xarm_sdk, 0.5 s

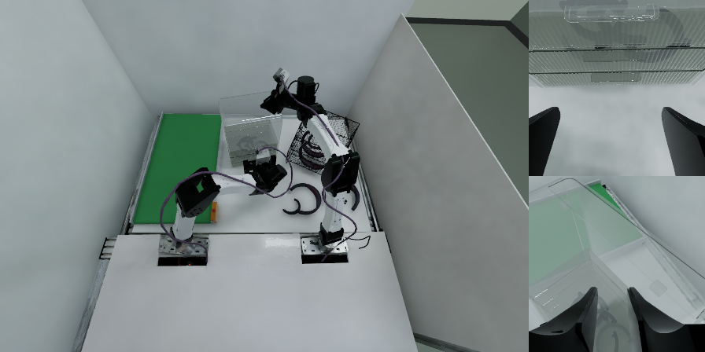R 520 -35 339, 45 87 -17, 89 -46 -1, 24. L 347 -8 119, 93 22 -31, 23 -97 -1, 90. Camera -164 1 964, 47 -4 -88, -2 -100 4
right.set_servo_cartesian([519.5, -34.7, 338.6, -177.4, -80.0, 60.0])
right.set_gripper_position(231)
left.set_servo_cartesian([347.4, -7.5, 119.5, -178.5, -71.8, 11.6])
left.set_gripper_position(850)

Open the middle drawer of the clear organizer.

right.set_servo_cartesian([514.6, -39.0, 309.0, -171.9, -78.3, 54.5])
right.set_gripper_position(226)
left.set_servo_cartesian([403.9, -0.7, 107.9, -177.2, -71.4, 10.7])
